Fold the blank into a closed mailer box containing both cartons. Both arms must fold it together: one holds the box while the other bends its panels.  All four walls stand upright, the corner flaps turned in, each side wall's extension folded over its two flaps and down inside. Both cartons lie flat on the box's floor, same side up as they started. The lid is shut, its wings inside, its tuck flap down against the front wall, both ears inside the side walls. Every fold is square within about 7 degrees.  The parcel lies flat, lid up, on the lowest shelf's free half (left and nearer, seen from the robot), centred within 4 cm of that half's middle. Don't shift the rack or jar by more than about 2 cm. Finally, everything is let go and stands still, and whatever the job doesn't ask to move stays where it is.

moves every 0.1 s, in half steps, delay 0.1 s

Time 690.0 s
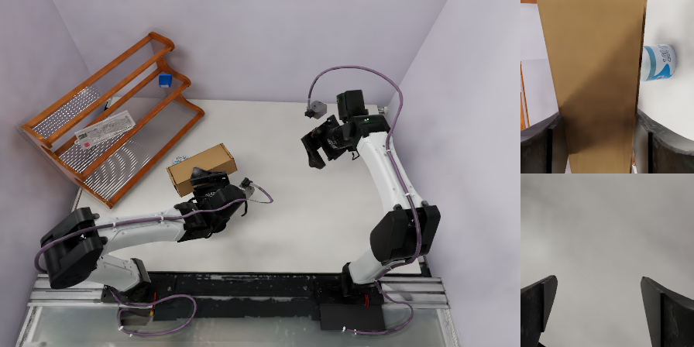C559 R555693379463584540573500568080 L467701364487530594521594473050

L399518481496470515490
L400518483496468515490
L399522481496466515490
L395526483494464516490
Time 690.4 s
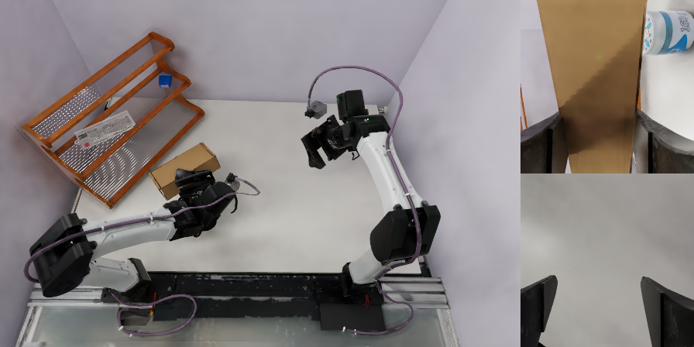C559 R555693379463584540573500568080 L455701364475530592525594476050

L386528484494464516490
L389530488494468516490
L410526488494476516490
L422526494494480513490
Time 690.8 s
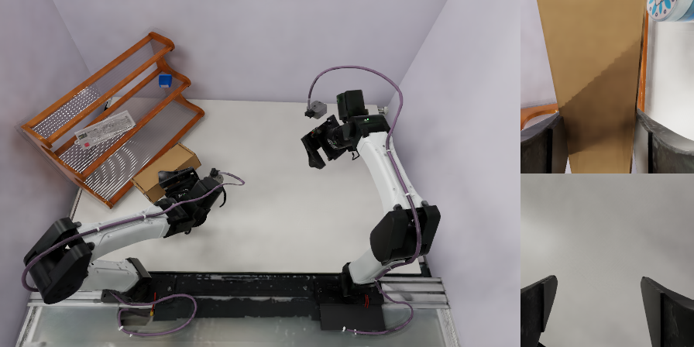C559 R555693379463584540573500568080 L441704363460531586528594480050

L441524501494484513490
L441526505494484513490
L453524502492488513490
L465526502492492513490
